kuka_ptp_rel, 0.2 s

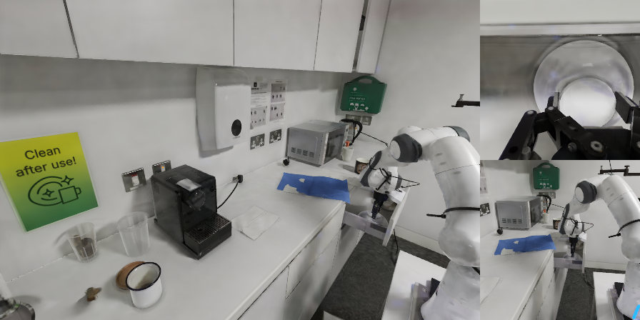R joints -41 43 -19 -107 23 146 -73, 315 -545 -153, 0 -1 -100, 2 100 -1, 73. Camera 187 778 602, 63 -69 -36, -74 -68 0

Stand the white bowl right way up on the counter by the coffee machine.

PTP_REL {A1 2.42, A2 -4.60, A3 -2.23, A4 -1.07, A5 -1.71, A6 -3.71, A7 1.73}
GRIP(33.2)
